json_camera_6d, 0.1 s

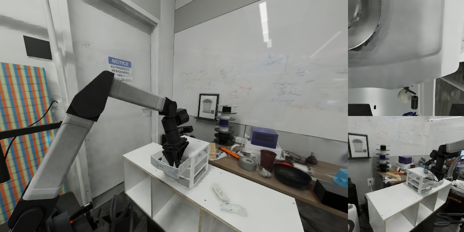R 1 205 479, 27 95 14, 77 -13 -63, 27. Camera 444, 2 -98 -19
{"arm": {"position": [0.001, 0.205, 0.479], "rotation": [0.581, -0.278, 0.765, 0.767, -0.130, -0.629], "gripper": 0.027}}

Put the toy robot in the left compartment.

{"arm": {"position": [0.000, 0.206, 0.478], "rotation": [0.582, -0.270, 0.767, 0.768, -0.130, -0.628], "gripper": 0.026}}
